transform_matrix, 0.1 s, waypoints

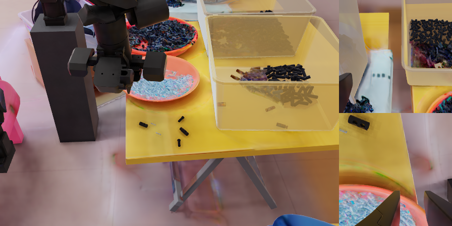R 246 -178 69, 5 22 -97, -98 18 -1, 18. L 349 316 304, 79 2 -62, 2 -100 -1, 86. Camera 308 -787 499, 4 77 -64, 100 -6 0
right matrix: -0.172 -0.984 0.049 0.246 -0.959 0.179 0.219 -0.178 -0.224 -0.009 -0.974 0.069; gripper: 0.018
left matrix: 0.619 0.016 0.785 0.349 -0.001 -1.000 0.021 0.316 0.786 -0.014 -0.619 0.304; gripper: 0.086

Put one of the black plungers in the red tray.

right matrix: -0.149 -0.988 0.047 0.248 -0.970 0.155 0.188 -0.245 -0.193 -0.018 -0.981 0.059
